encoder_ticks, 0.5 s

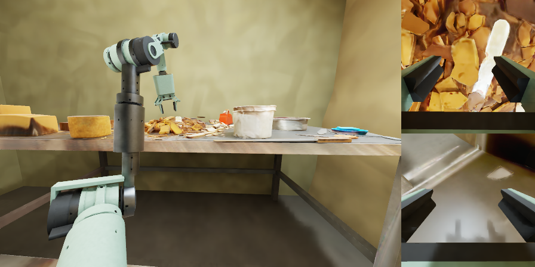R joints 109 -88 -67 -82 13 52 -8, 743 -420 -652, 77 1 -64, -1 -100 -3, 75. L joints -87 71 -52 48 8 101 -41, 498 721 103, 29 23 -93, 91 -37 19, 64. Torso joints 0. Base. Head 46 10. Camera 72 29 97, 69 70 -15, 71 -70 0
3287,1046,1283,1120,2198,2635,1960,75,1059,2856,1459,2590,2137,3199,1586,64,0,0,0,2048,2571,2162

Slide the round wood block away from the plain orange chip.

3287,1046,1283,1120,2198,2635,1960,75,1066,2852,1447,2526,2145,3237,1586,75,0,0,0,2048,2571,2161
